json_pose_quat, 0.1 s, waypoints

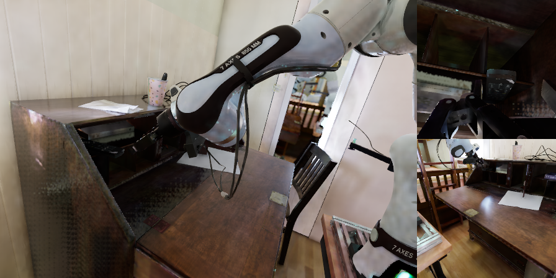R 729 142 187, 72 11 -69, -22 97 -8, 73. Camera 353 587 434, 32 -89 -33, -91 -39 16
{"arm": {"position": [0.729, 0.142, 0.187], "rotation": [0.395, -0.120, 0.911, 0.008], "gripper": 0.073}}

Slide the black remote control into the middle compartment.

{"arm": {"position": [0.737, 0.144, 0.197], "rotation": [0.410, -0.117, 0.905, -0.006], "gripper": 0.072}}
